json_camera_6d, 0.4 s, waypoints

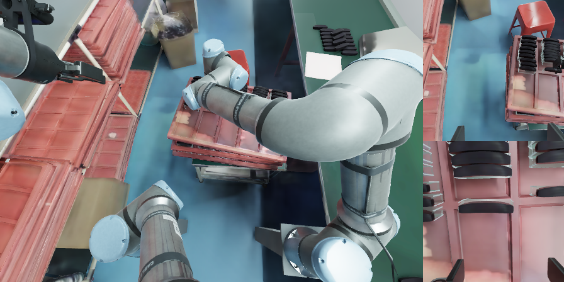R 16 -172 878, 4 47 88, 96 23 -16, 87. L -318 -158 458, 8 -9 99, 99 7 -8, 87. Camera 1010, -5 -40 -91
{"right": {"position": [0.016, -0.172, 0.878], "rotation": [0.277, -0.851, 0.447, 0.960, 0.227, -0.162], "gripper": 0.087}, "left": {"position": [-0.318, -0.158, 0.458], "rotation": [0.058, -0.994, -0.096, 0.995, 0.066, -0.076], "gripper": 0.087}}

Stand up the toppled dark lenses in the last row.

{"right": {"position": [0.022, -0.164, 0.850], "rotation": [0.264, -0.933, 0.245, 0.960, 0.231, -0.156], "gripper": 0.088}, "left": {"position": [-0.318, -0.158, 0.458], "rotation": [0.058, -0.994, -0.096, 0.995, 0.066, -0.076], "gripper": 0.088}}
